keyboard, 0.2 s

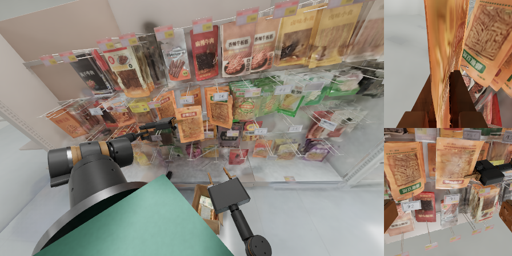R 31 556 340, -26 -5 96, -96 1 -26, 72. L -143 470 675, 99 -10 -8, 11 37 92, 4. Base. Head 49 43. Camera 1356, -10 62 78, 99 16 0

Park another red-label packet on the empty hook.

L> a15 f6 w1 e1 x2
